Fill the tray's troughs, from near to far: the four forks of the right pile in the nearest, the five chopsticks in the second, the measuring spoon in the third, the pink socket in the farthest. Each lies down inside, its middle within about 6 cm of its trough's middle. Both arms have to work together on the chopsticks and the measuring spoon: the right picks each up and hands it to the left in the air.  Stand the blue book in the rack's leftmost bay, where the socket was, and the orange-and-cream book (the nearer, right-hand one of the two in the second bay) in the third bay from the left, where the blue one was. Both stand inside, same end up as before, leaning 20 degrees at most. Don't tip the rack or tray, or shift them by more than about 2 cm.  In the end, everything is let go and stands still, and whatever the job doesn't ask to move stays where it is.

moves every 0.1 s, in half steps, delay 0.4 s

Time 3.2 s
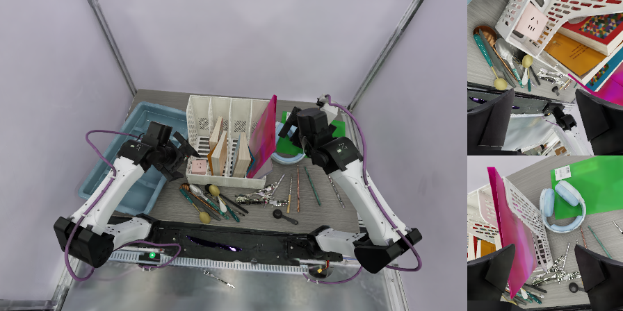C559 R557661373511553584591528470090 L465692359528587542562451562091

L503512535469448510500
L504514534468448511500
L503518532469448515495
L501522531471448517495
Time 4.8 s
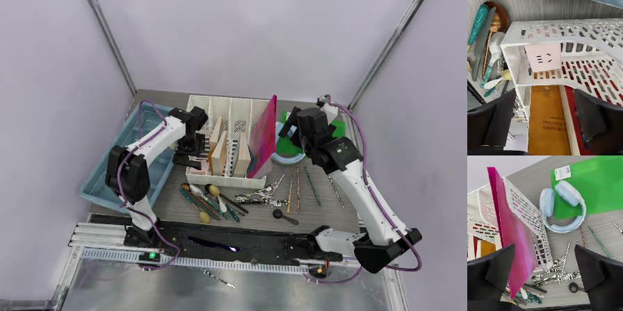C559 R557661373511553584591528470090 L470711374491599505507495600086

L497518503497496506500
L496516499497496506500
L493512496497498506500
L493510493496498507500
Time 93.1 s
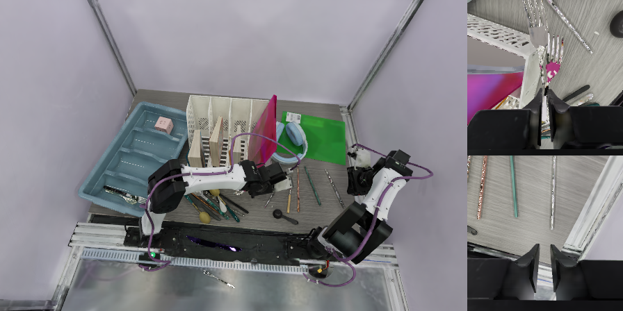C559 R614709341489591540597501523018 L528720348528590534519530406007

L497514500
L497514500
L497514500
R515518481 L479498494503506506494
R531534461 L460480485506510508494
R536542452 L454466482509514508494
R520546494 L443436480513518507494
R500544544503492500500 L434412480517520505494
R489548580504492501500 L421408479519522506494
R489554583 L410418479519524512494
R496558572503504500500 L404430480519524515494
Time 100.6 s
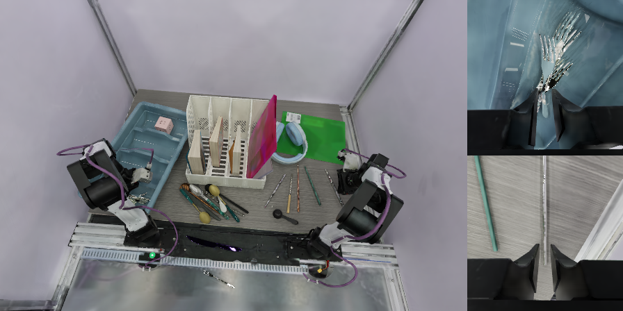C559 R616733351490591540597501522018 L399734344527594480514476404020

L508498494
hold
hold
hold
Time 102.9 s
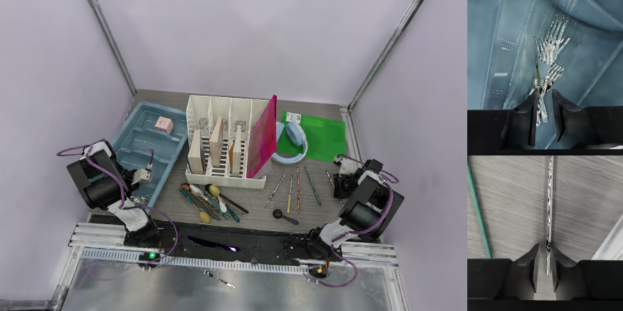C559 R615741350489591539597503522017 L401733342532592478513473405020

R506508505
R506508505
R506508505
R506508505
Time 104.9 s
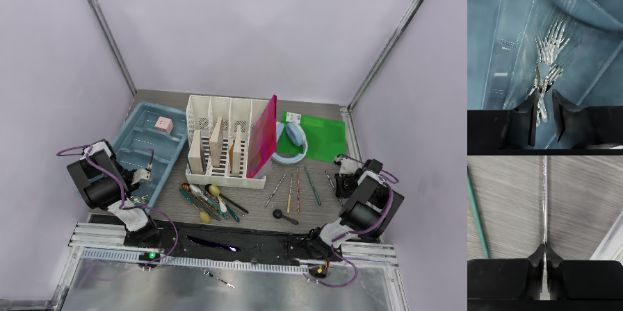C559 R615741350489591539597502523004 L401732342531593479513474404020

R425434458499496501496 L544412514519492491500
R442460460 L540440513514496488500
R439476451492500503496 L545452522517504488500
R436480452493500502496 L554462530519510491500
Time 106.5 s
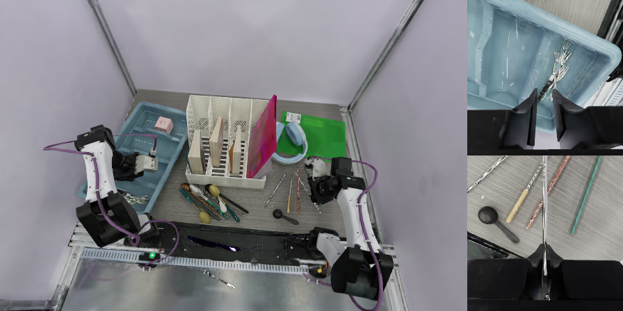C559 R578720335479591534591506541004 L416701350532594511508509401024

R439478457497508497496 L570488510516526482500
R455476469501510499496 L561490510515524484500
R457472479501514499496 L560488509515522484500
R451468488503514500496 L561488510516524482500
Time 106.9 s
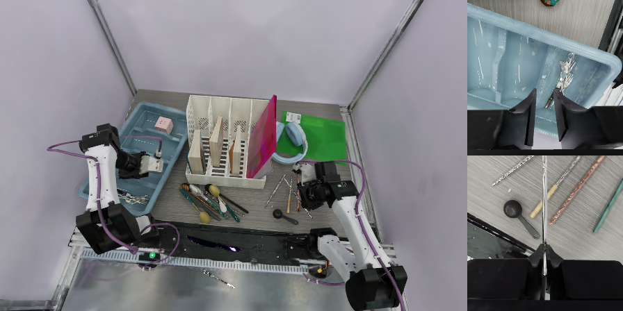C559 R568719329476593530589508546004 L423698350536592515500516401025

R432462488504508501496 L570486510519528482500
R445460498506508503496 L560488512518522484500
R444460508507512504496 L560486512518522484500
R435456514509510505496 L563486512518524484500
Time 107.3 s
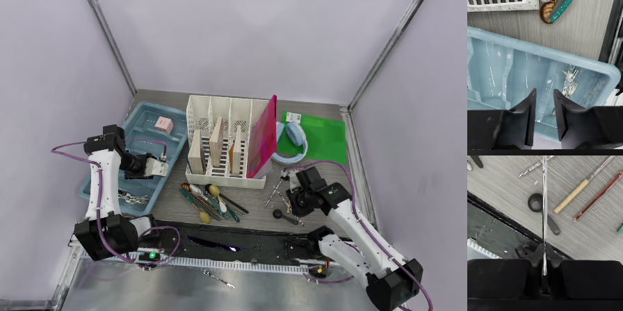C559 R558718322475593526586509550004 L430696350541590516491522403025

R417450513509504508496 L570484510519526482500
R429452518512502511496 L558486510516520482500
R426452527512504514496 L560486509515520481506
R423452530510500515496 L563486509515520481506
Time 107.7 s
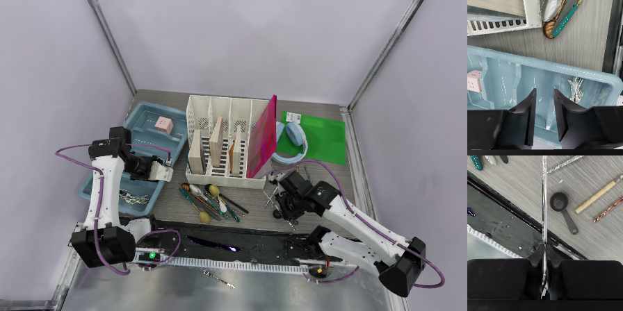C559 R549716317475595520584511553004 L437694349546587518482529406025

R406446531509496517496 L572484504516524480500
R419450529510496515496 L561484505513520482500
R418448530508494518496 L560482503515520481500
R416446532506492520496 L562484500513520480500
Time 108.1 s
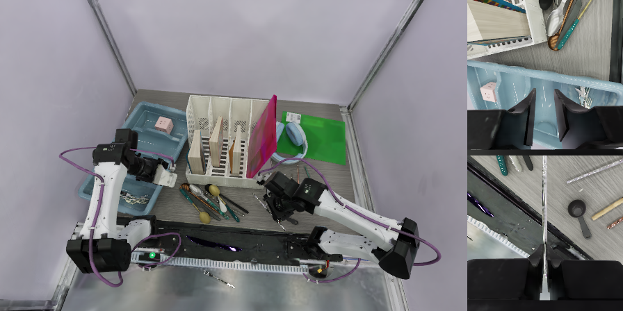C559 R539713316473595517581513557004 L444693348551584519474536411030

R401440534505486521496 L571484497515524478500
R416448529505488518496 L562484498511520480500
R418448527504484520496 L558480496512520478500
R416446529504482520496 L558482491509522478500
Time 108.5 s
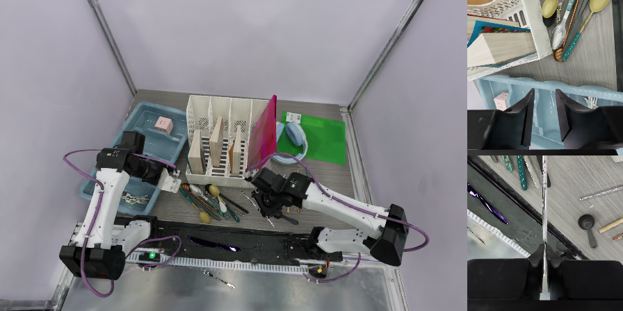C559 R528710319470594515578516561004 L450691346556581519467543416030

R404438533504478523496 L564480481510526477500
R422446528504482520496 L557482485509524478500
R422448526504480520496 L553480484509522478500
R426446524504480520496 L550482484506522479500
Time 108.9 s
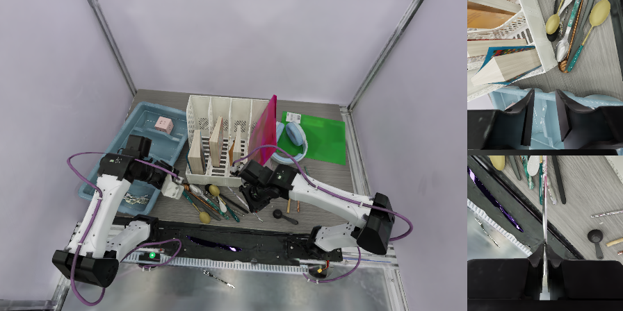C559 R517706322464593510573521565004 L457690344562576517462549422030

R422444526504480520496 L552482482506522479500
R430448523503480517496 L550482481506522479500
R455458513505486513496 L541484491505516483500
R464460510503488511496 L531486499502512486500
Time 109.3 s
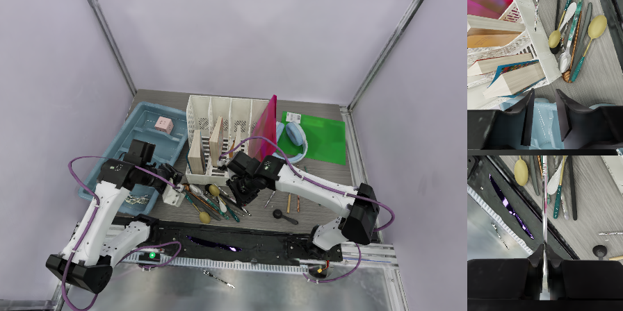C559 R505703325458591505567527570004 L462688339568572514457554428030

R471460508505488510496 L527488506501508487500
R466460510505490510496 L524490506500506489500
R468462511505490510496 L523490508501506490500
R473464508505492510496 L523490508501506490500
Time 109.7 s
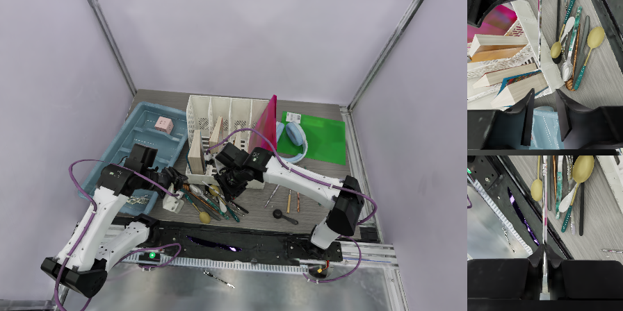C559 R497700328454589501561531573004 L465687336572569511455558432030

R476464508505492510496 L519492506501506490500
R476464508505492510496 L514496505500504494500
R475464509505492510496 L509498502
R479466508505492507496
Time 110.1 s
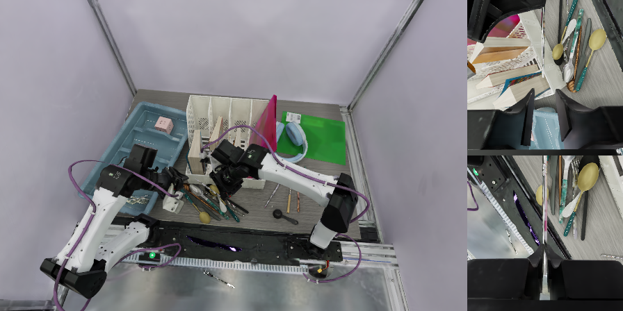C559 R493699329453588498558533575004 L466686336573567511456560433030

R485468505505494507496
R492468503505496507496
R494470503506496508496
R494470503506496508496
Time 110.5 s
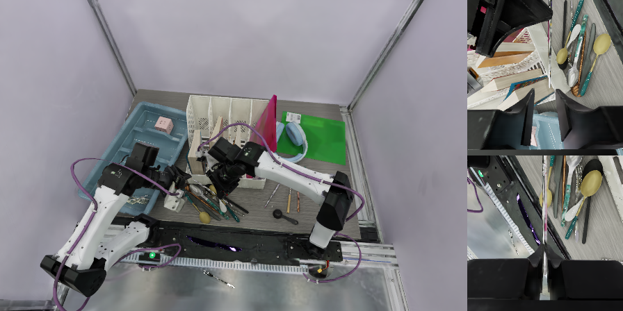C559 R490698329452587496555534576004 L468685337575565510456561434030

R493470505507496507496
R493470505507498507496
R494474503506498505496
R499486501
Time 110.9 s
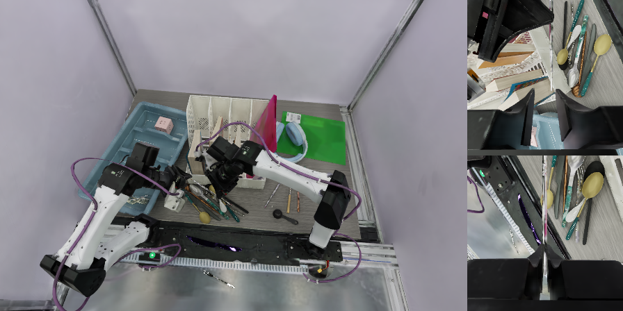C559 R490698329452587495555534576004 L468685337576565510456561434030

R503494500
R504494501
R501494501
R501494501
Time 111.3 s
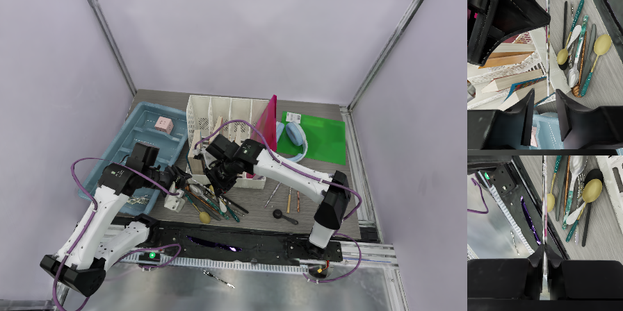C559 R489695330450586497553534578004 L468685337576565510456561434030

R501494501
R501494501
R501494501
R501496501
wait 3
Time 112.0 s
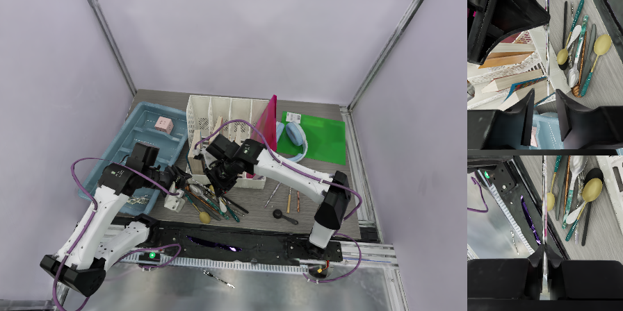C559 R489694330450586497552534578004 L468685337576565510456561434030

hold
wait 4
L517516502
L531528504
L541536508
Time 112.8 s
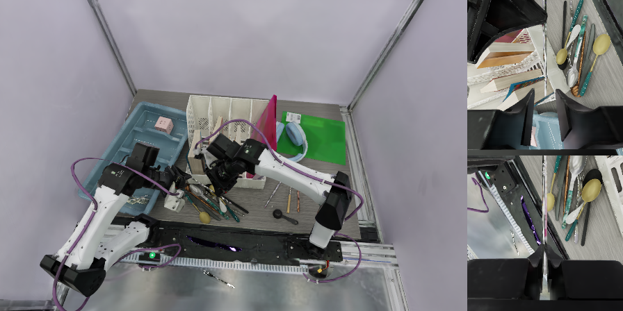C559 R489694330449586497553533578004 L468686337575565510456561434030

L530524517503496497500
L527510527507492495500
L527506527508492494500
L528510523507494495500
L526510519507496495500
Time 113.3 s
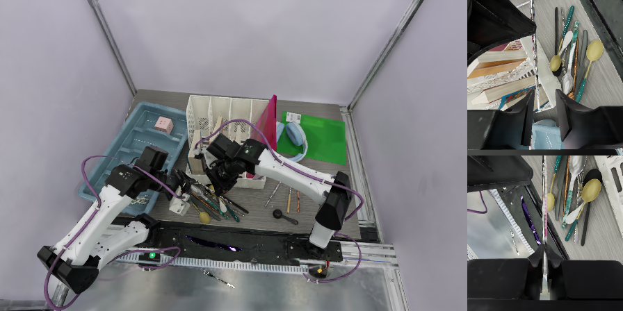C559 R489694330449586497553533578004 L473692334574568504451556433030

L522508520507494495500
L518504522507494495500
L518504519507496495500
L519504518504496496500
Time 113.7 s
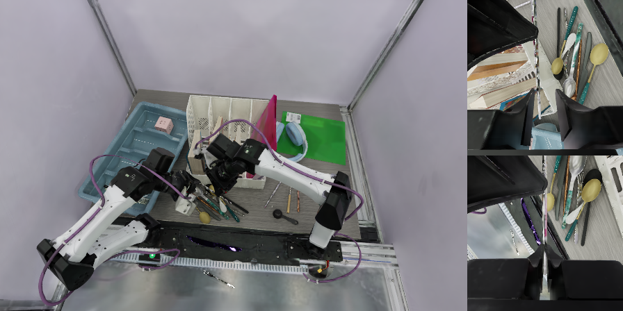C559 R489694330449586497553533578004 L476694335574567506453557433030

L520506516504498496500
L516504515504498496500
L510500515506498497500
L508496512507498495470
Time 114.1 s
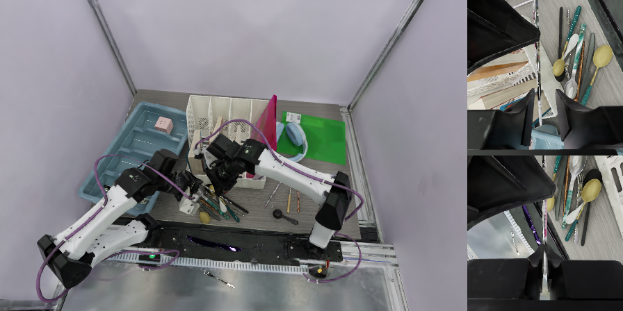C559 R489694330449586497553533578004 L477695336574567507454558433030

L508494512507498495470
L506496511506498497480
R499502504 L502502504
R499502504 L502502504
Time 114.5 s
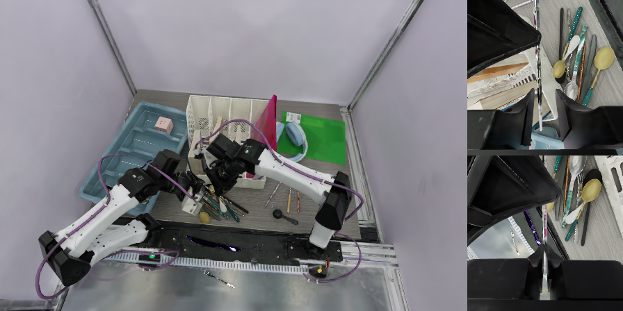C559 R489694330449586497553533578004 L479696337574567507454558433021

L502502504
L502502504
hold
hold
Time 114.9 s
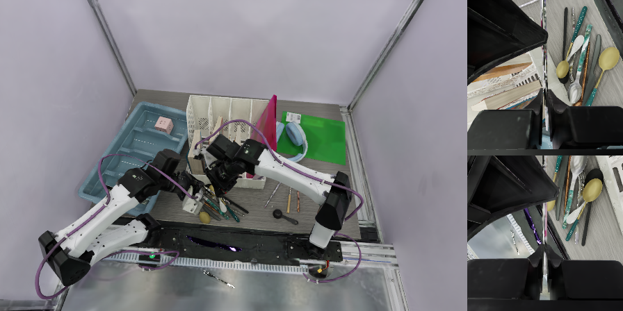C559 R489694329449586497552533578004 L479696338575566509455560433005

hold
hold
R497500500499500501516
R499500499499500501516
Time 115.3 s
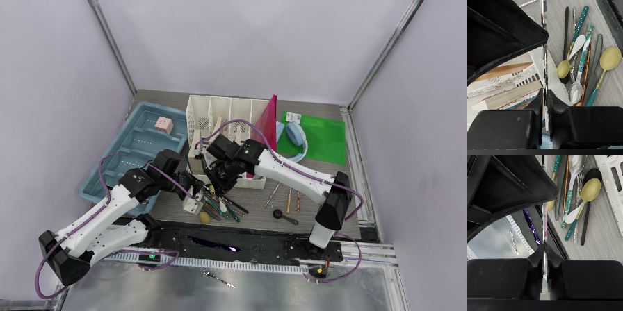C559 R489694330450586498553533578004 L480696338575566509455560434005

R499500499499500501515
hold
R501502496 L501494499
R501502496 L501494499
R501502496 L501494499
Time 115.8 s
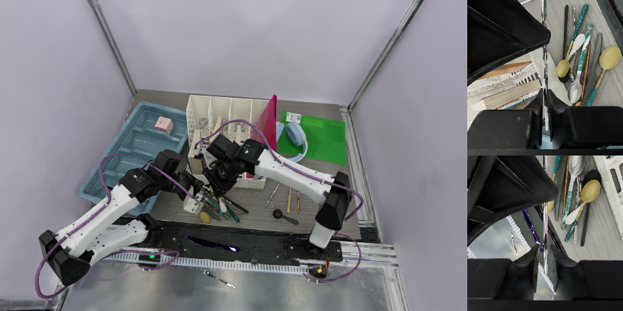C559 R489694330449586498552533579019 L479697338574567510455559433005

R503502497 L501494499
R503502497 L501494499
R524484500 L480494519499494504496
R544466503501502501500 L458494540496484510496
R550460502 L454494544495482514496
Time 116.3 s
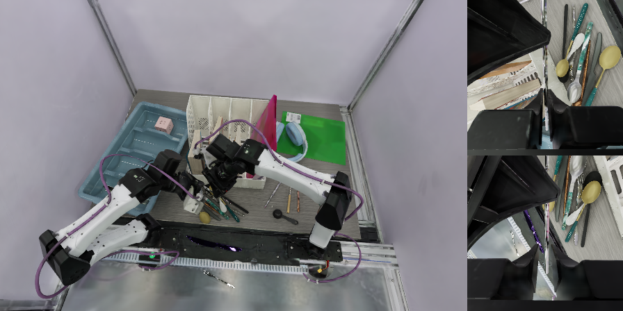C559 R488694330449586498552533579019 L479697338574567510455559433005

R572458507510504504500 L445484545495482514496
R590462509516502506500 L441484541494486516496
R605474510520502508500 L424484544494480519496
R578478513519500506500 L446486529495488514496
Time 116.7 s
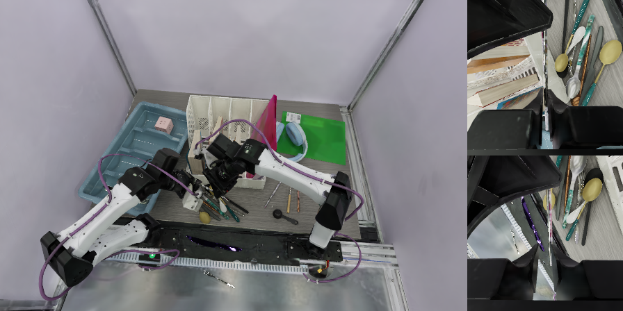C559 R491693330449586497553534577019 L474698343570570514459556428005

R574488511520500508500 L444488516489490512496
R570498510523500508500 L434488510486488512496
R590512509523502505500 L414484519482482513496
R570498513521502506500 L438486508486490509496
